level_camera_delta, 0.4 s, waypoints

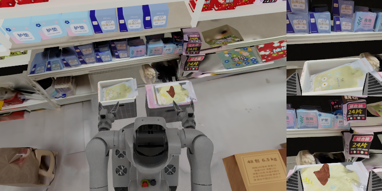R 291 1118 542, -1 36 93, 100 -1 2, 119. L -231 1123 530, -2 36 93, 100 -2 2, 119. Camera 1818, 1 88 47, 100 -1 0

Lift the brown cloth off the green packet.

R496510506497499500486 L536510505511520518441
